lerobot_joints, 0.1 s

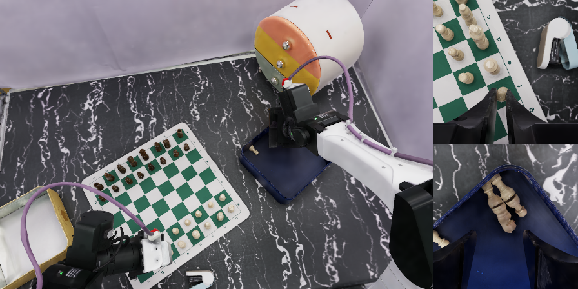R joints 11 112 75 -25 10 19, 432 -238 44, 49 -8 -87, -16 -99 0, 54. L joints -21 77 30 -14 50 53, 196 110 58, 2 -83 -56, -100 -2 -1, 11. Camera 144 2 754, 39 -7 -92, -18 -98 0
{"right_j1.pos": 11.4, "right_j2.pos": 112.3, "right_j3.pos": 74.8, "right_j4.pos": -25.2, "right_j5.pos": 9.7, "right_j6.pos": 18.9, "right_grip.pos": 58, "left_j1.pos": -21.4, "left_j2.pos": 77.4, "left_j3.pos": 30.5, "left_j4.pos": -13.7, "left_j5.pos": 50.2, "left_j6.pos": 53.4, "left_grip.pos": 12}

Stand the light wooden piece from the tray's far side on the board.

{"right_j1.pos": 11.2, "right_j2.pos": 113.6, "right_j3.pos": 73.3, "right_j4.pos": -21.6, "right_j5.pos": 8.8, "right_j6.pos": 18.8, "right_grip.pos": 59, "left_j1.pos": -21.6, "left_j2.pos": 78.3, "left_j3.pos": 29.5, "left_j4.pos": -11.9, "left_j5.pos": 50.4, "left_j6.pos": 53.7, "left_grip.pos": 0}
